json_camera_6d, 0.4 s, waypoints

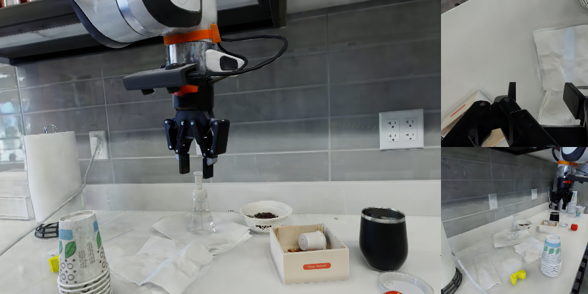R -45 44 490, 2 99 14, -78 -7 63, 52. Camera 334, -7 -99 -10
{"arm": {"position": [-0.045, 0.044, 0.490], "rotation": [-0.631, 0.117, -0.767, -0.776, -0.073, 0.627], "gripper": 0.052}}

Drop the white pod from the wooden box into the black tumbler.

{"arm": {"position": [0.114, 0.105, 0.551], "rotation": [-0.908, 0.118, -0.401, -0.418, -0.283, 0.863], "gripper": 0.052}}
